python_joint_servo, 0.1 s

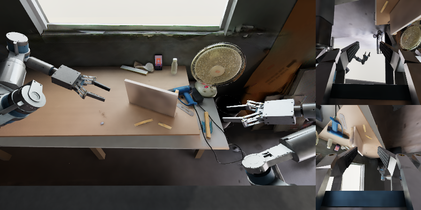R joints 134 -100 -29 -107 14 139 85, 439 -298 614, 40 68 -61, -86 50 -1, 57. L joints -154 -86 65 -35 -41 116 -83, 544 247 631, -13 -87 -47, 99 -15 0, 58. Torso joints 248. Base. Camera 54 -1 1136, 64 0 -77, 0 -100 -1
right.servo_j([2.331, -1.743, -0.508, -1.869, 0.241, 2.435, 1.487])
right.gripper.move(0.057)
left.servo_j([-2.682, -1.500, 1.135, -0.606, -0.721, 2.021, -1.445])
left.gripper.move(0.058)
torso.move(0.248)
base.move(0.000, 0.000, 0.000)

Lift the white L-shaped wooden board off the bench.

left.gripper.move(0.057)
base.move(0.008, 0.005, 0.004)
